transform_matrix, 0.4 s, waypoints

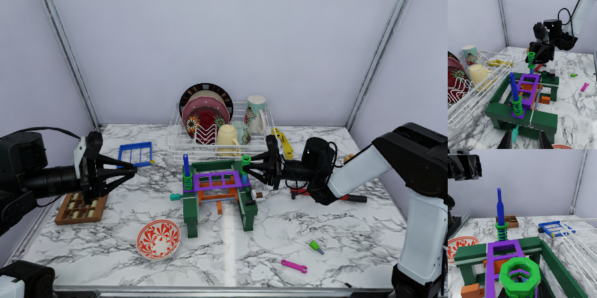R 308 -65 175, 13 99 0, 99 -13 1, 22. L 201 221 259, 43 -88 -19, -90 -42 -7, 24. Camera -186 11 652, 77 -1 -64, 0 -100 2
right matrix: -0.012 0.992 0.127 0.308 0.002 -0.127 0.992 -0.065 1.000 0.012 0.000 0.175; gripper: 0.022
left matrix: 0.022 -0.905 0.425 0.201 -0.202 -0.420 -0.885 0.221 0.979 -0.067 -0.192 0.259; gripper: 0.024

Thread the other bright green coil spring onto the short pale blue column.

right matrix: -0.004 0.992 0.129 0.306 0.009 -0.129 0.992 -0.064 1.000 0.005 -0.009 0.162; gripper: 0.000
left matrix: 0.022 -0.905 0.426 0.202 -0.203 -0.421 -0.884 0.221 0.979 -0.067 -0.193 0.258
